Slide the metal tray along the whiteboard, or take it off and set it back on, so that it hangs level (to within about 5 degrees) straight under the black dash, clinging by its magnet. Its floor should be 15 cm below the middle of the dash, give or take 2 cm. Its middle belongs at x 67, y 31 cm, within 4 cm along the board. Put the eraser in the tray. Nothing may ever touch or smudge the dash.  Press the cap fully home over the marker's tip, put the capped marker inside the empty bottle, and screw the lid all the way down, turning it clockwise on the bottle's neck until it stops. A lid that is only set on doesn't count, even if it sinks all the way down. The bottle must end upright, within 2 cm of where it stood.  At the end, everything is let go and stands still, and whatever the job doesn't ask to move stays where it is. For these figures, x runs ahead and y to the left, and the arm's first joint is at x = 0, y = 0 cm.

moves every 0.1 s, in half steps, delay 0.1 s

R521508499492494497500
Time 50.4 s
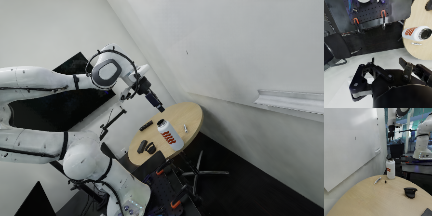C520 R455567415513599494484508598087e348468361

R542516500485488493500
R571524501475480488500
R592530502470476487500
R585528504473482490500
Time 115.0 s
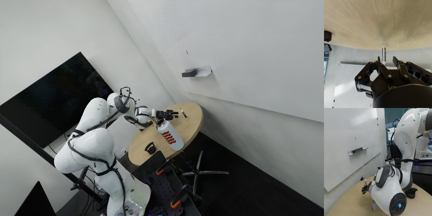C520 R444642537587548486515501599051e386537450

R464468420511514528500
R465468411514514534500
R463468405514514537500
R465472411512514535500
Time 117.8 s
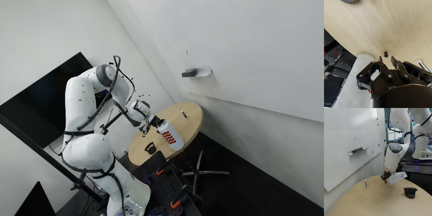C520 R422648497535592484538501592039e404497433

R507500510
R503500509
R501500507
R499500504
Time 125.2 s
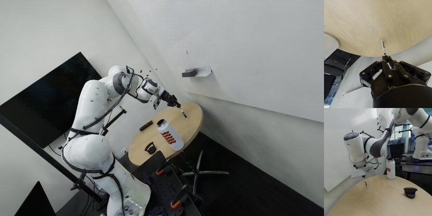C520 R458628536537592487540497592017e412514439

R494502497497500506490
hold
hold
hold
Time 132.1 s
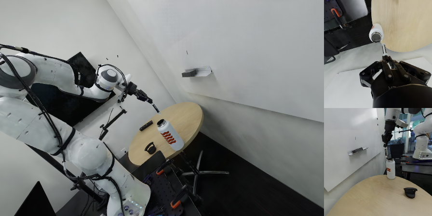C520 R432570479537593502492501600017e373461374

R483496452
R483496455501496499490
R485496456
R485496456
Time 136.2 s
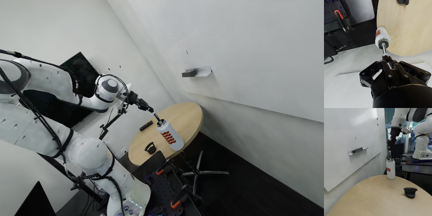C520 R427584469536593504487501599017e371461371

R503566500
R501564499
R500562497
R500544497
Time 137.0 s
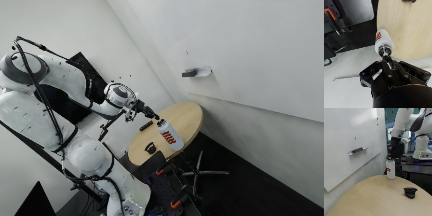C520 R428597469537593504487501599017e379461381

R500524500
R500524500
R500522500
R500518503
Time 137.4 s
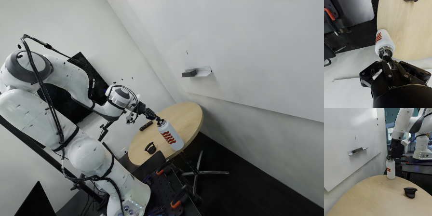C520 R428600469537593504487501599017e381462383

R500512503
R501506504
R501502504
hold
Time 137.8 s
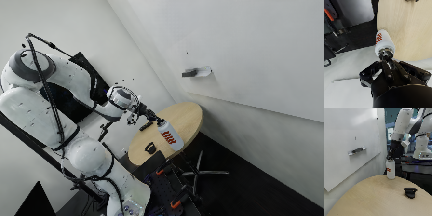C520 R428602469536593504488501599017e382462385

hold
hold
hold
hold
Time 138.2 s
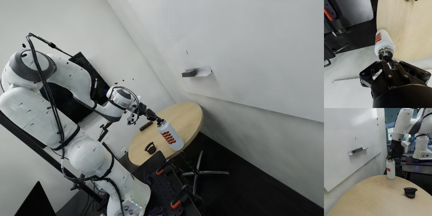C520 R428602469537593504488500599017e382462385

hold
hold
hold
R499500499500498500514
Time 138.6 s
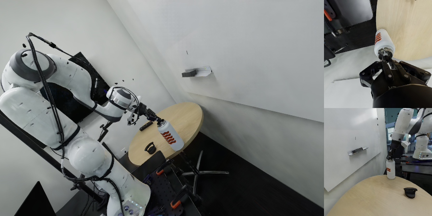C520 R428602469537593504488500599017e382462385

R499498499500498500509
R499500499500498500509
hold
hold
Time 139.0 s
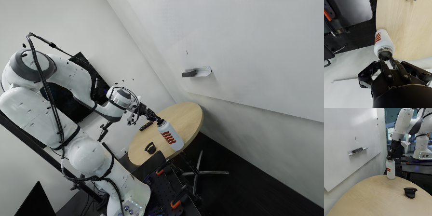C520 R428602470537593505488500599027e382462385

R499500496
R499500496
hold
hold
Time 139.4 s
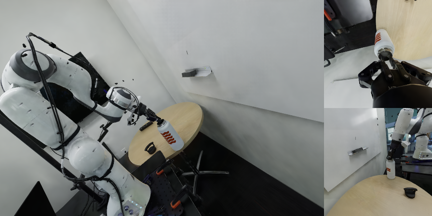C520 R428602469537593505488500599026e382462385

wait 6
R501470499
R500442500
R473438510499496504500
R443442516496492504500
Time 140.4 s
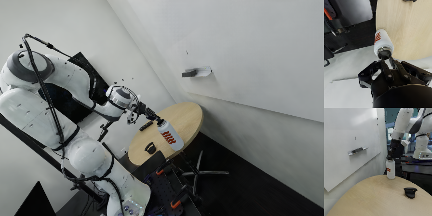C520 R428599470536593506487499599026e380462383

R439460512494492506500
R428480515493490507500
R423496519490488510500
R416508526490486513500
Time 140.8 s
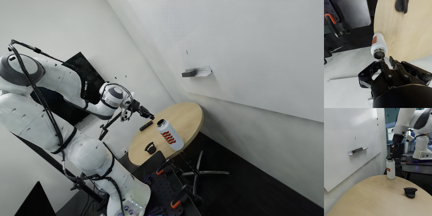C520 R418593474533594508480499598026e375461379

R411520532489484514500
R408530537490484515500
R406540539489484517500
R411556537487484518516
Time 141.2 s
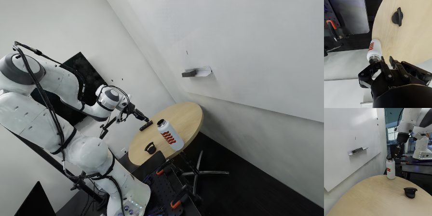C520 R407594477529595509472500596026e375461380

R415570539487484518516
R420578539489484520514
R425586540489482520505
R430592540490482518500
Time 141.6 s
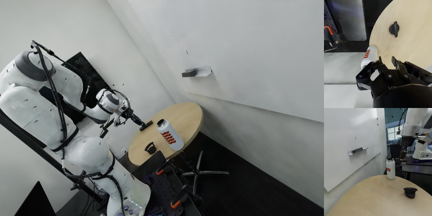C520 R395603481521598507462502592042e380463389

R435596539490482518500
R435600539490484518500
R435600539490484518500
R436600540491486517500
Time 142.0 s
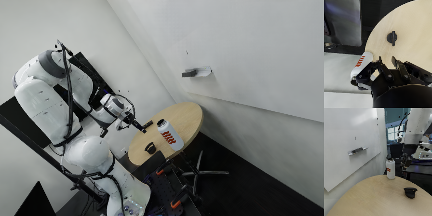C520 R388613484514599505453502588042e386466399

R440598539493486515500
R446594536493490515500
R452584531493492513500
R459574529494494511500
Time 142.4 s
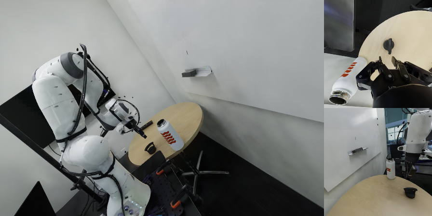C520 R380624487507600503445501584042e393473410

R469558525496496507500
R474550522497496506500
R479544518496498504500
R481540515
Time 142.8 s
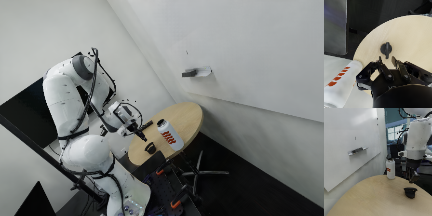C520 R375631489503600502442500581042e396478417

R483536514496498504500
R484536513
R486536511
R486536511497498503500
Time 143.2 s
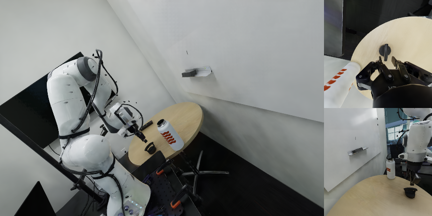C520 R373634490501600501441500580042e397480420

R489532511
R490526510
R494522508
R496520507
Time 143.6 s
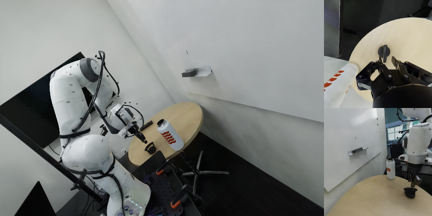C520 R372636491500600501440499580042e397482422

R497518506
R497518506
R497516506
R497512503
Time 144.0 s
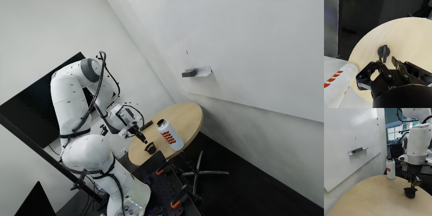C520 R372637491500600501440499580042e397483423

R499506501
hold
hold
R501496499
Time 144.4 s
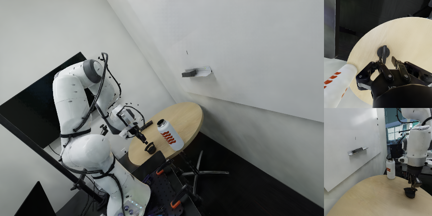C520 R371638492500600500440500580042e398484424

R503496497
R503496497
R503496497
R503496497
R503496497
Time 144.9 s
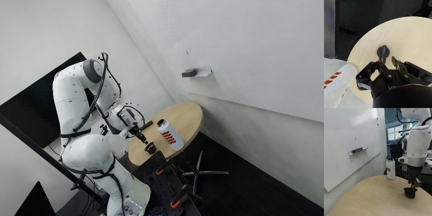C520 R371638492500600500440499580042e398484424

R503496497
R503496497
R501514499
R501528499
R500540500
R496540501
